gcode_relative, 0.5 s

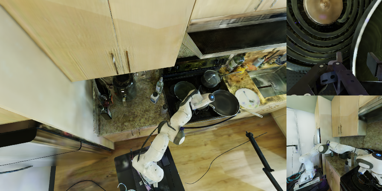R 460 -662 101, 34 9 -93, 94 -4 34, 44. Camera 54 12 1446, 42 -13 -90, -31 -95 0

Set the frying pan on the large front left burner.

G91 G1 X0.6 Y0.7 Z-1.2 A0.3 B-0.1 C-0.1 S39.8
